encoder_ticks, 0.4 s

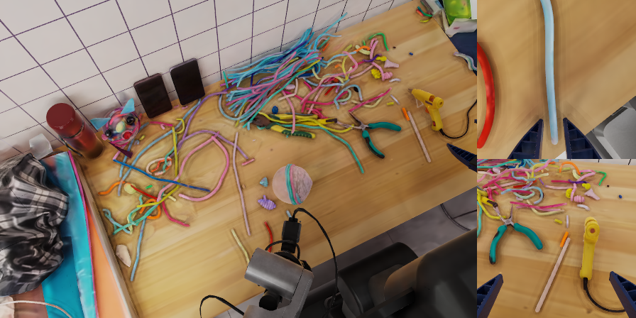R joints 50 -27 -12 -131 105 -29 42, 240 -317 144, 79 21 -57, 23 -97 -3, 102. L joints 5 62 -39 -128 -141 -63 -104, 153 219 16, 4 -21 -98, -56 -81 16, 19. Camera 161 357 1073, 28 -13 -95, -43 -90 0
2618,1744,1907,563,3242,1715,2522,102,2110,2754,1610,596,448,1328,866,19

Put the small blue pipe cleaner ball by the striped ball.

2618,1744,1907,563,3242,1715,2522,102,2116,2775,1621,570,459,1322,855,22
